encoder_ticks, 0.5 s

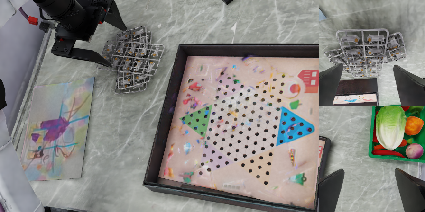R joints 4 63 61 -33 1 -11, 329 -292 250, 83 4 -56, 16 -97 17, 88. L joints 4 128 107 -67 0 -77, 438 304 59, 4 0 -100, 99 -15 4, 88. Camera 2 -200 718, 36 44 -82, 21 -90 -39
2098,2763,2747,1677,2062,1926,88,2096,3502,3270,1282,2048,1170,88

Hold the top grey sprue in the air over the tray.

2098,2763,2747,1677,2062,1926,88,2101,3506,3246,1304,2043,1170,88
